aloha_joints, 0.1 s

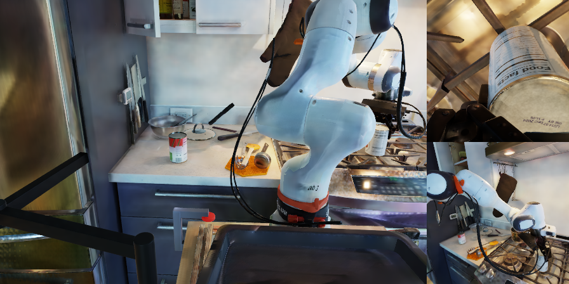R joints -25 34 -12 -100 13 143 -8, 573 -420 122, 14 -10 -99, 59 81 0, 75. Camera -680 169 574, 93 6 -37, 7 -100 0
[-0.436, 0.589, -0.216, -1.744, 0.222, 2.493, -0.143, 0.85]

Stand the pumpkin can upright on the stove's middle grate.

[-0.436, 0.594, -0.217, -1.737, 0.218, 2.494, -0.142, 0.39]
